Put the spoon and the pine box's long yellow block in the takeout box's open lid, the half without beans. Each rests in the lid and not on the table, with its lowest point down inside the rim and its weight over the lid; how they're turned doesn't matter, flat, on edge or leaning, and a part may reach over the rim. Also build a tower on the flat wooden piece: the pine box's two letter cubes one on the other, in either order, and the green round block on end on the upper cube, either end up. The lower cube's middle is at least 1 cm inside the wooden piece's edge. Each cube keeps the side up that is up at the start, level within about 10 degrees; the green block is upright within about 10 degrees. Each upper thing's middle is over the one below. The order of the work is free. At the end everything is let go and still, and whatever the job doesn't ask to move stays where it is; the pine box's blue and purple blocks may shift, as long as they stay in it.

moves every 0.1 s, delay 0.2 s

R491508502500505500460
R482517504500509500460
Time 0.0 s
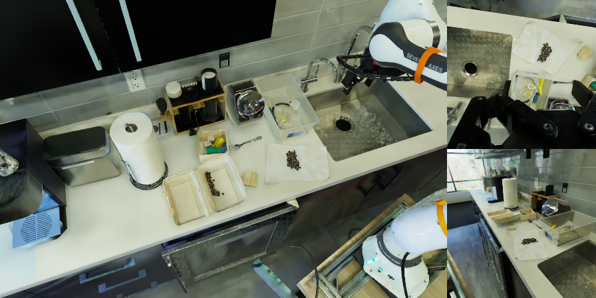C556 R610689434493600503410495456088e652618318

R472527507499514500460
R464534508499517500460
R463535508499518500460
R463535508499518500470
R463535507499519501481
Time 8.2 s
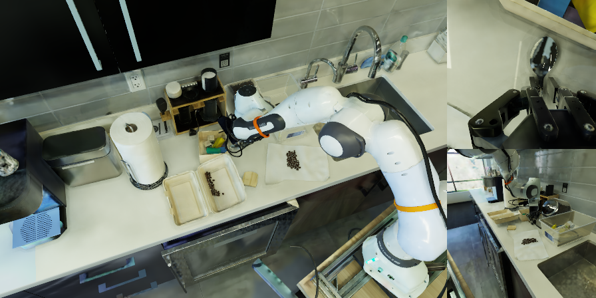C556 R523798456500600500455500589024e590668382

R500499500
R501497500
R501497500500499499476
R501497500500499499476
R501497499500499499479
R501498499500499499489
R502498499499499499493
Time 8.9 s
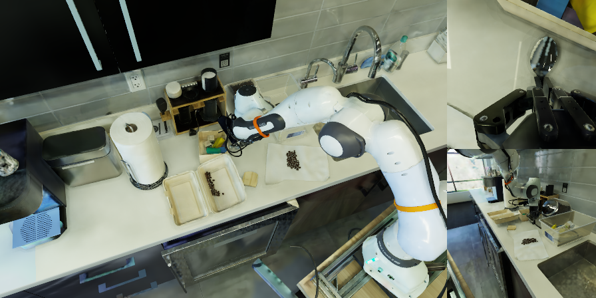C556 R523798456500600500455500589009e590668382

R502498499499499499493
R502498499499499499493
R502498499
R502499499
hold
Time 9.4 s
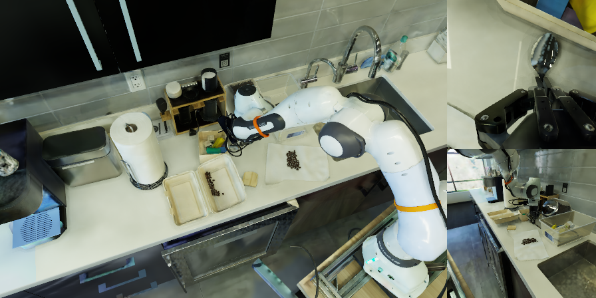C556 R523798456500600500455500589007e590668382

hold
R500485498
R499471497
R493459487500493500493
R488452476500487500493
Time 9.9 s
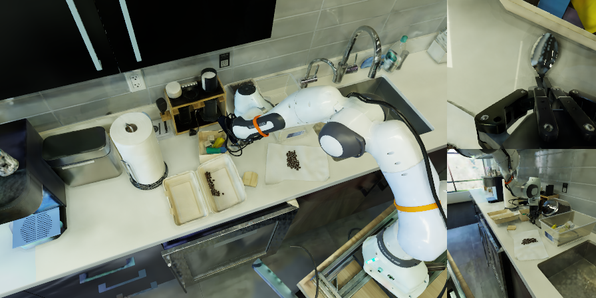C556 R523797456500600499454501589007e590667382

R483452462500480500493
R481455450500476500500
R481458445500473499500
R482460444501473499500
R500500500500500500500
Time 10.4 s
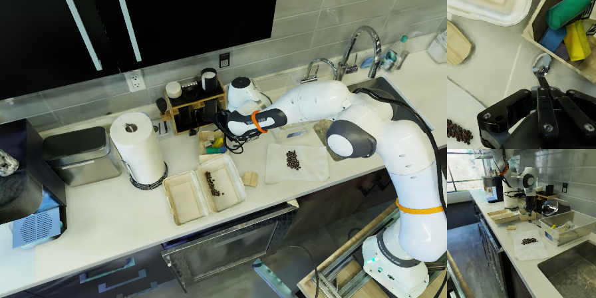C556 R515781448500600499438500578000e591659377

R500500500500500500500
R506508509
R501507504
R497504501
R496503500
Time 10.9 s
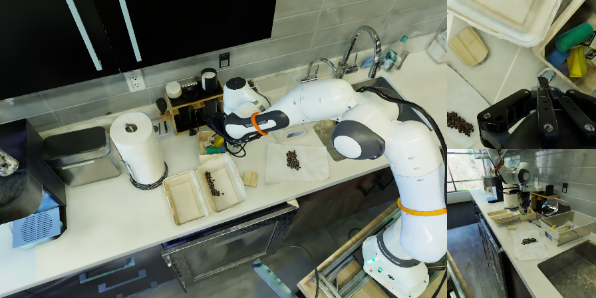C556 R513775442501600500430501571000e592654373

R496503500
R501508509500503501524
R506512517500507501524
R513518527500511501521
R516521533501514501511
R512518529501513501500
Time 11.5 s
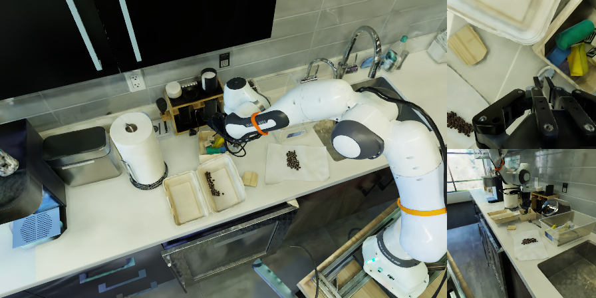C556 R514777443501600500431501573018e592655374

R508518525501512502500
R504517520501511502500
R502516517501511502500
R501514515501510502500
R500514512501507502500
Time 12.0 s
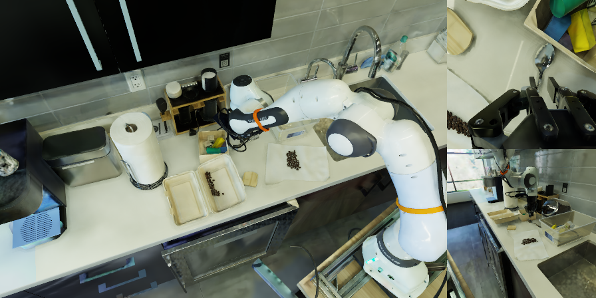C556 R520783452502600499440502580024e592659378

R498513509501505502500
R498513507501504502500
R498513506501504502500
R498513506501504502500
R498512506501504502500
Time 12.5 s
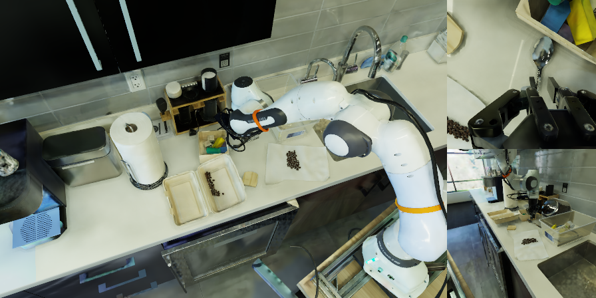C556 R521787454502600499443502582024e591663379

R498509506501504503500
R497506505501504503500
R497504505501503502500
R497503504501503502500
R497503504501503502500
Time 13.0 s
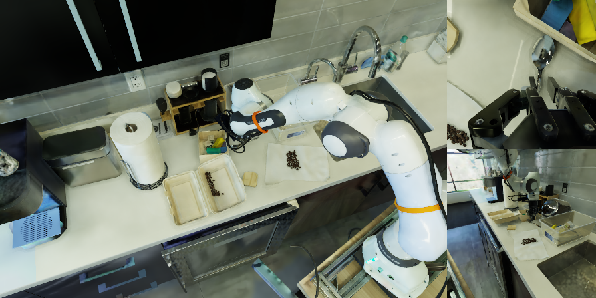C556 R521789455502600499444502583024e591664380

R497503503501503502500
R498503503501503502500
R499502502
hold
hold
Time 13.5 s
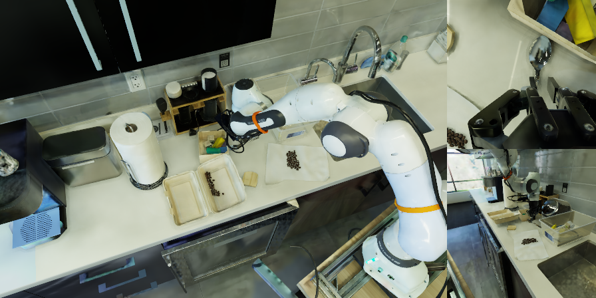C556 R521790456501600500446500584024e591665380

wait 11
R502502498
R503505498500501499500
R503506498
R502508499
R501510500
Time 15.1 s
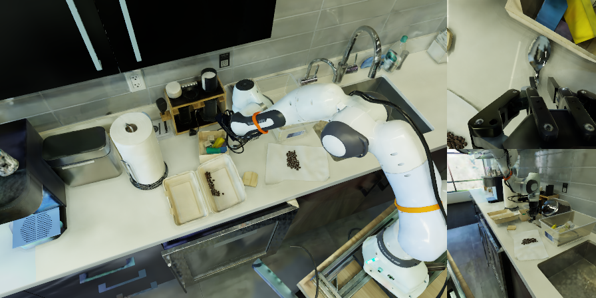C556 R521791456500600500447500585024e591665380

R500510500
R500512501
R500513501
R499512501
R499512501
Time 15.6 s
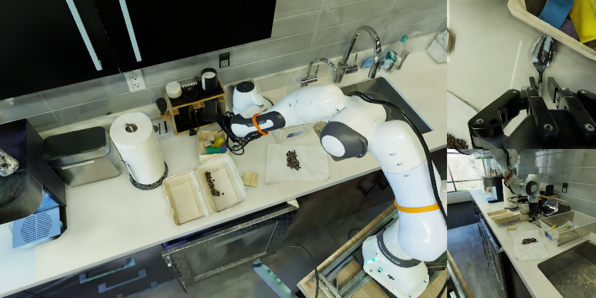C556 R521793455500600500447500585024e590666381

R499512501
R499510501
R499508502
R499506502
R498504502
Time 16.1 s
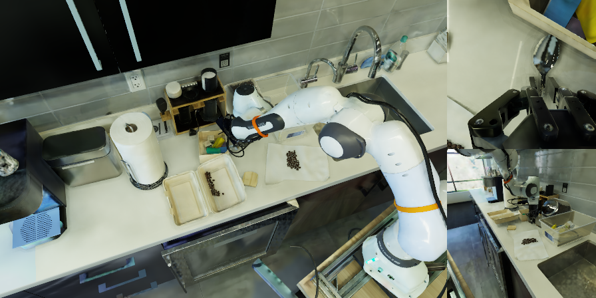C556 R522796455501600500447500585024e590667381

R498503502
R498503502
R498503502
R498503502
R498502502
R498501502
R499500502
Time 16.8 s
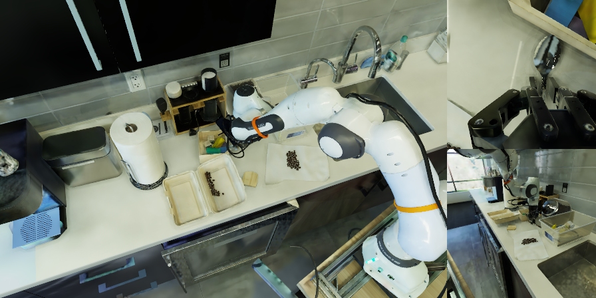C556 R522797455501600500447500585024e590668381

hold
hold
hold
hold
hold
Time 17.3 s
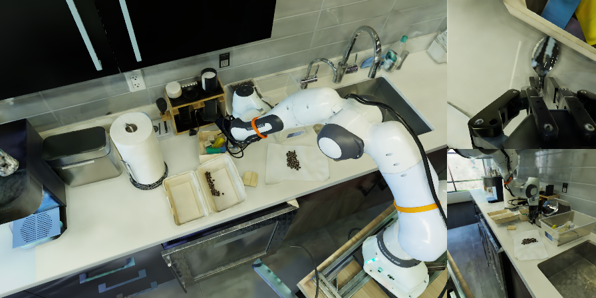C556 R521797455500600501447500585024e589669381

hold
hold
R501499499499500500475
R501499499499500500475
R501499499499500500479
R501499499499500500489
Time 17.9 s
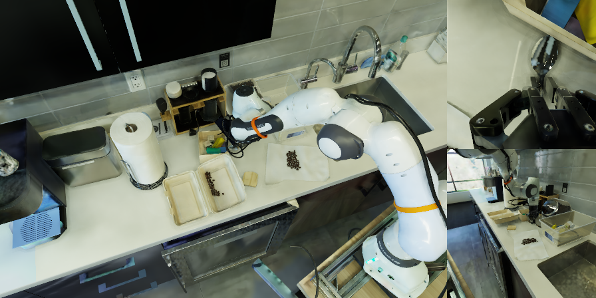C556 R521797455500600501448500585016e589669381

R501499499499500500493
R501499499499500500493
R501499499499500500493
hold
hold
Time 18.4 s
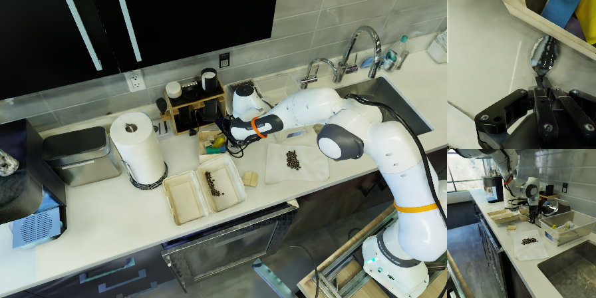C556 R521797455501600500448500585007e589669381

hold
hold
R504491501
R508482501
R510465498
R510451494
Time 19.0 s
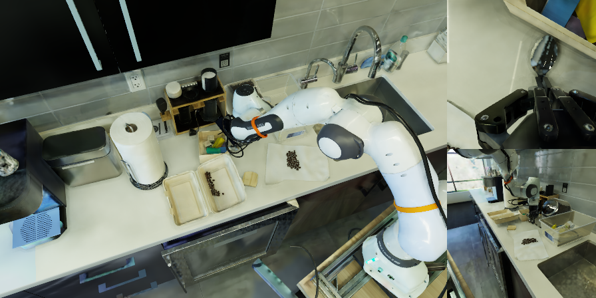C556 R522797455501600500448500586007e590668381

R504446482500494500493
R499446471500489500493
R491456461500484499493
R486466454500480499493
R486476456501480498493
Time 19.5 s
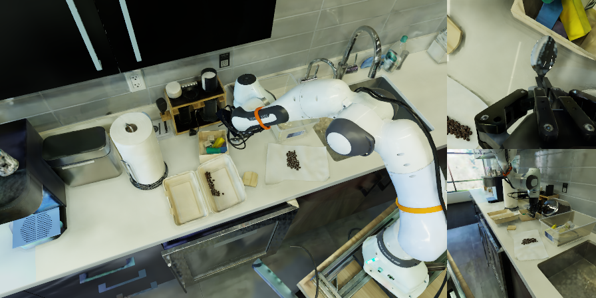C556 R521782454499600500444500583007e592660378

R486480458501480498493
R486481460502479498493
R487481464502480498493
R485483463502480498493
R483485462502479498493
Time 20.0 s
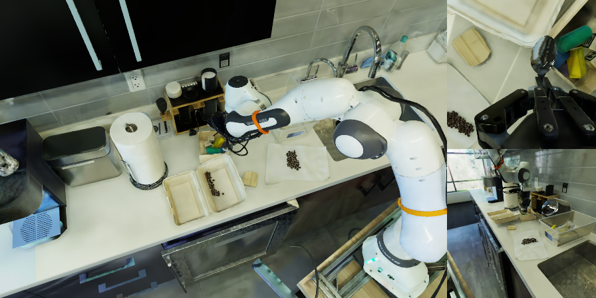C556 R512774440499600498427501569007e592652372

R485488466503480499493
R482493466503480499493
R480497465503479499493
R481499468503480499493
R478501468503480499493
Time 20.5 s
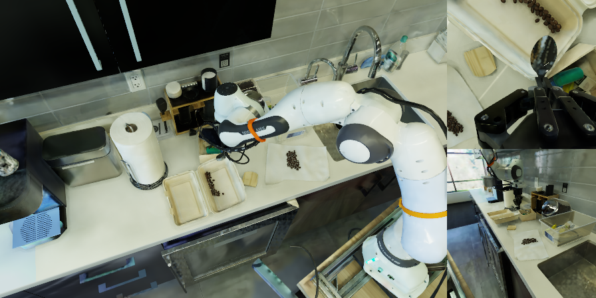C556 R503770427499600498413500550007e591650368

R476503468503479499493
R476505471503480499493
R473507470503480499493
R470508471503479499493
R470508474503480499493
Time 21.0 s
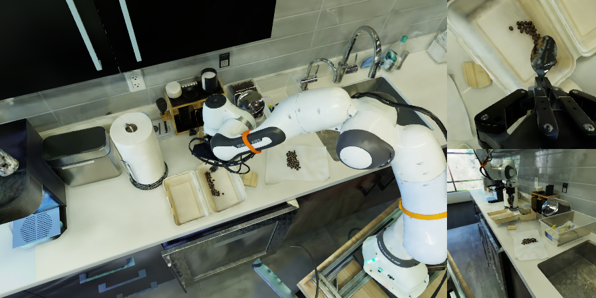C556 R494770413499600498404500529007e588650364

R468509473503480499493
R466509473503479499493
R468509475503480499493
R466509474503480499493
R465509473503480500493
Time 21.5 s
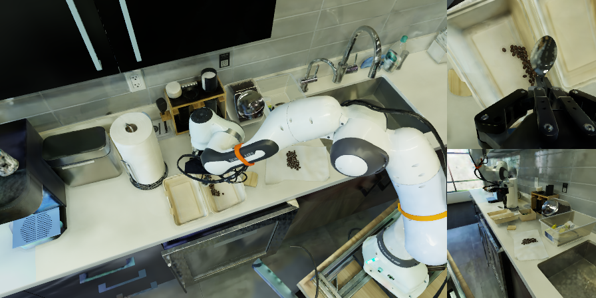C556 R484772401500600498400500506007e584654361

R466509475503481500493
R465511474503480500493
R465513474503478500493
R468513478503480500493
R469522482503485500493
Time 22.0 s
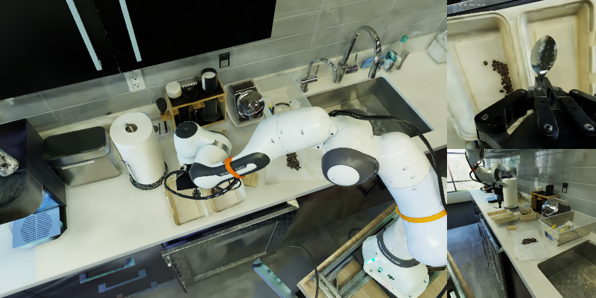C556 R473774389500600498402500483007e578660359

R471530487503490500493
R474533491503493500493
R477534495503495500493
R480532498503496500493
R483527501503497500493
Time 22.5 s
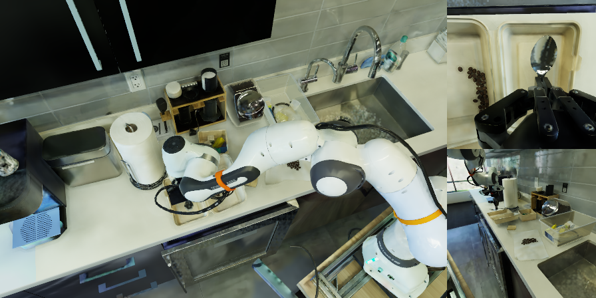C556 R464781380500600498405499469007e572669356

R485522502503498500493
R488518503504498500493
R490515504504498500493
R493513504504498500493
R495513504504498500493
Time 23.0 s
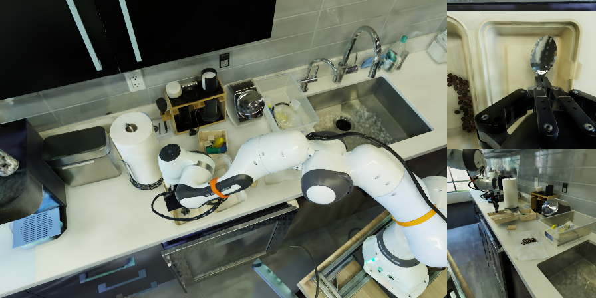C556 R460790379500600497405499468007e569679356

R496513504504498500493
R496513504504498500493
R496511504504498500493
R496508504505498500493
R496505504505497500493
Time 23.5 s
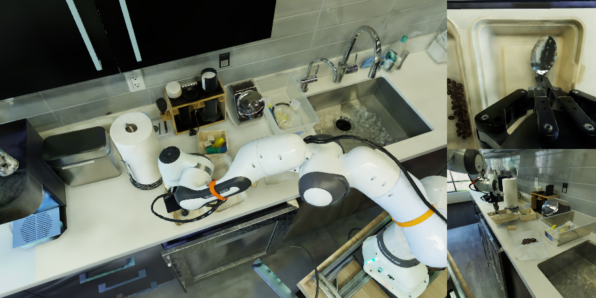C556 R460793379500600496405499468007e568682356

R496504504505497500493
R496503504504498500493
R497503505504498500493
R498503504504498500493
R498503502
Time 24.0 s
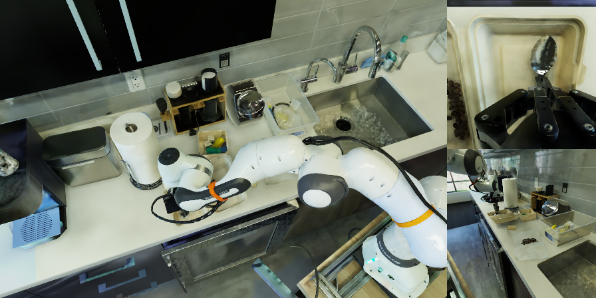C556 R459794379500600498405500467007e567683356

R498502501
hold
hold
hold
hold
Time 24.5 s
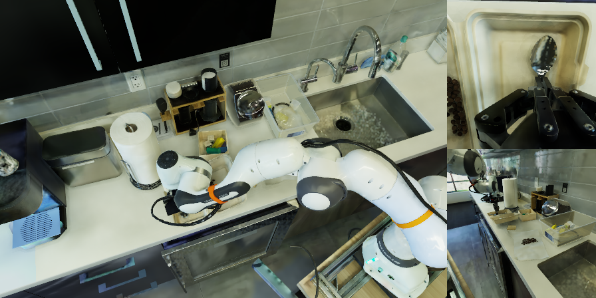C556 R459795379501600501406501465007e567684355

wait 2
R499503501499502501493
R498506502498502501493
R499506501498502501517
R499505501498502501517
R499503500499502501516
R499501499499502501506
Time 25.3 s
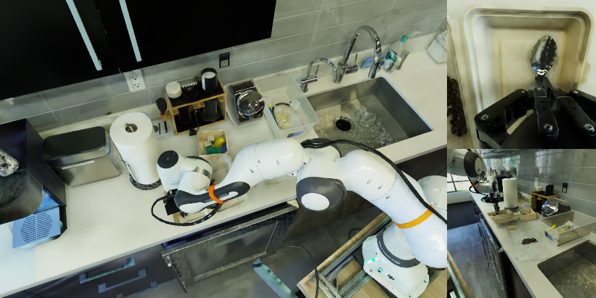C556 R458796380500600501406501466012e567685355

hold
hold
hold
hold
hold
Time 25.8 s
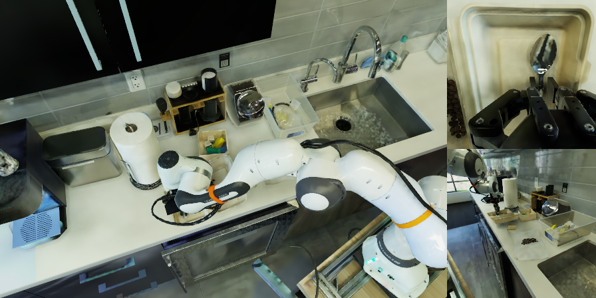C556 R458796380500600501406500467023e567686355

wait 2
R502486498
R503473498
R507454505499493498500
R512438512499487496500
R520433524499480494515
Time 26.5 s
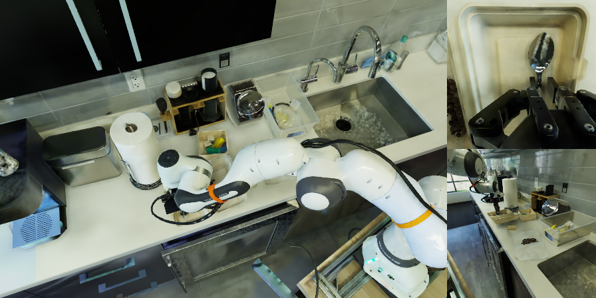C556 R457794381498600501405499468023e567684355

R526433533500475493515
R529452539500475493512
R531470542501476493500
R531485541501478493500
R530494541501479493500
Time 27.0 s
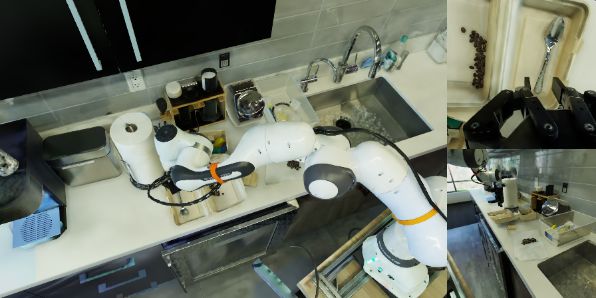C556 R461774392502600500414502448038e571675359

R529496541501480493500
R527495542502480494500
R520494531502485495500
R519495532502485495500
R520495534502483495500
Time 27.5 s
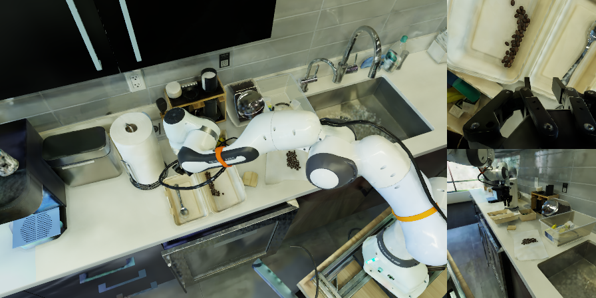C556 R470773407507600502428506431038e574674364

R522495541502481495500
R518496533501485495500
R519496536501485495500
R518497538502484495500
R520498542502482495500
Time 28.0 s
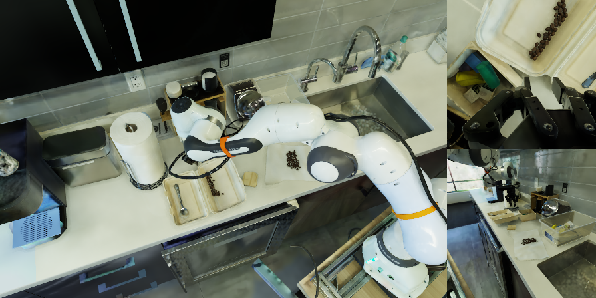C556 R477772420509600504440508420038e576674368

R516499534502486495500
R517500536502485495500
R518500539502484495500
R519500541502483495500
R518510538502486495500
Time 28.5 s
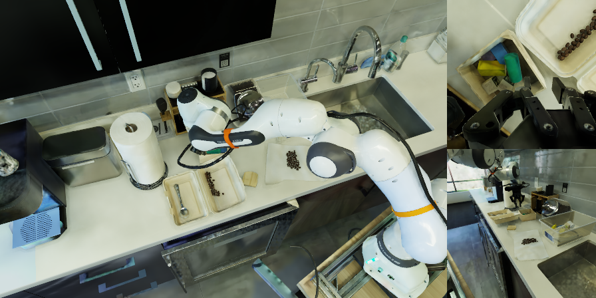C556 R483772432511599506454510412038e578677372

R515517531502489496500
R511520522502492496500
R506521515502494497500
R502518511503495498500
R500515510503496498500
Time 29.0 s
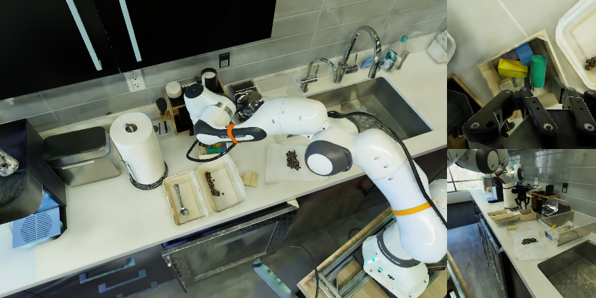C556 R489777442513599507465511407038e579682376

R499512509503496498500
R499508510503496499500
R498506508503496499500
R498506507504497499500
R498506505504497498500
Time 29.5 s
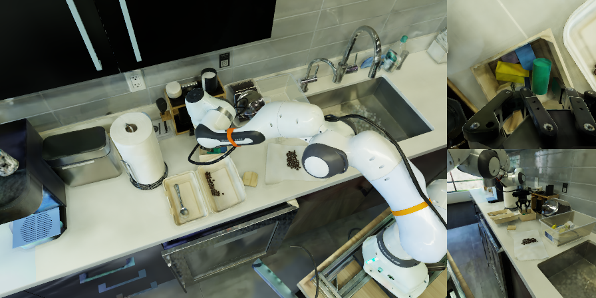C556 R489783442514599506466511407038e578686377

R498506505504497498500
R498504505504497498500
R498501506504497499500
R498499507504497499500
R499498507504497498500
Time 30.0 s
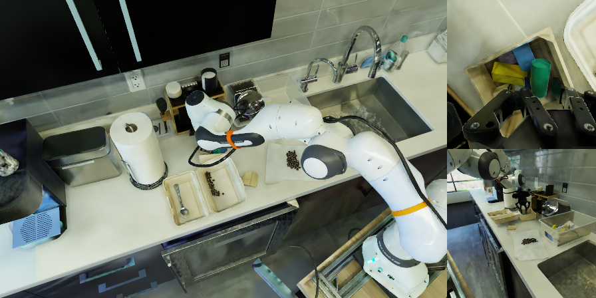C556 R489786442514599506466510406038e578688377

R500498507504497498500
R500498507504497498500
R499498505503498498500
R499499503
hold
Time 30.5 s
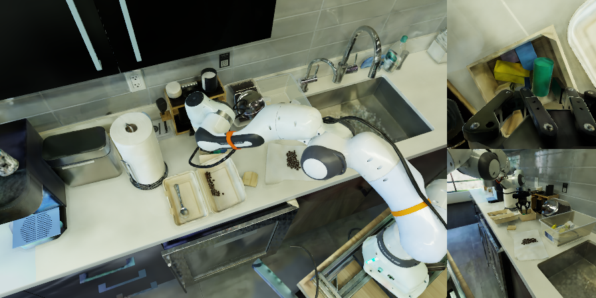C556 R489786443514599509467513406038e578688376

hold
R502500500
R503499500
R502499499
hold
